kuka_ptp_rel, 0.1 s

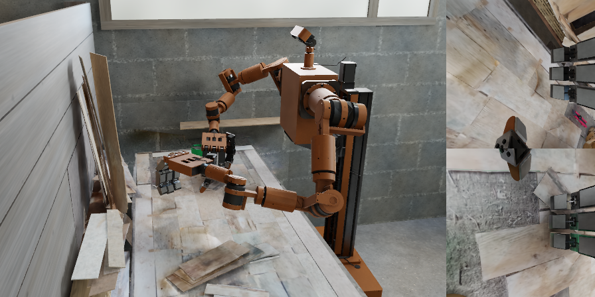R joints -29 56 3 -90 -22 -26 78, 362 -104 30, -12 -26 -96, -82 -52 24, 64, tips -132 -47 136, -166 -119 127, -144 -149 125, -119 -174 114. L joints -98 -54 -89 97 -112 -45 -105, 523 289 119, -14 3 -99, 99 -3 -14, 78, tips -133 51 135, -170 140 127, -146 168 126, -118 191 115. Camera 564 1836 851, -10 -93 -34, -99 11 0

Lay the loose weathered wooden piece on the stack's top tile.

R: PTP_REL {A1 -0.07, A2 -0.08, A3 0.07, A4 0.10, A5 0.02, A6 -0.18, A7 -0.10}
R: GRIP(63.3)
L: GRIP(76.6)
